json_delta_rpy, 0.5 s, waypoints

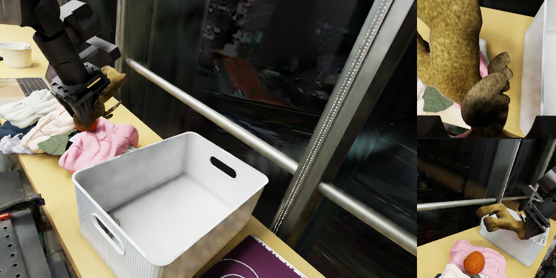R 447 191 229, 45 19 -87, 35 -94 -2, 34. Camera 310 -412 551, 59 64 -48, 79 -57 21

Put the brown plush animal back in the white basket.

{"arm": {"position": {"x": 54.2, "y": -197.7, "z": 7.3}, "rotation": {"roll": -0.6, "pitch": -3.8, "yaw": -19.7}, "grip": 0.00}}
